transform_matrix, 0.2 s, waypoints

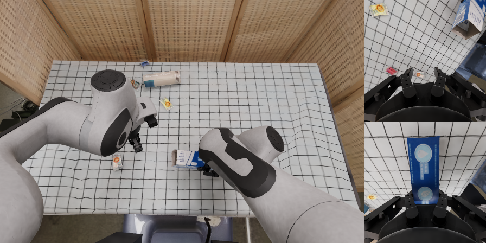R 397 -72 98, -5 48 -88, -100 -8 1, 50. L 435 170 182, -11 3 -99, -85 -53 8, 56. Camera 255 -5 857, 36 2 -93, 8 -100 1
right matrix: 0.063 -0.997 -0.048 0.397 -0.874 -0.078 0.479 -0.072 -0.481 0.012 -0.876 0.098; gripper: 0.050
left matrix: 0.522 -0.846 -0.110 0.435 -0.848 -0.528 0.034 0.170 -0.087 0.076 -0.993 0.182; gripper: 0.056

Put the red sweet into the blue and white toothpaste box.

right matrix: 0.066 -0.997 -0.047 0.399 -0.825 -0.081 0.559 -0.073 -0.561 0.002 -0.828 0.106; gripper: 0.010
left matrix: 0.650 -0.754 -0.095 0.453 -0.756 -0.654 0.010 0.209 -0.070 0.065 -0.995 0.157
